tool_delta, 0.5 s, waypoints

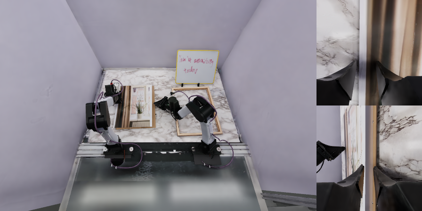R -7 927 547, -66 34 67, 47 88 2, 20. L -324 931 577, -5 76 65, 100 0 7, 39. Camera 959, 1 87 49, 100 -1 0

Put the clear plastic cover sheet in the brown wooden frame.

R504487495516500515501 L487504502500494500501
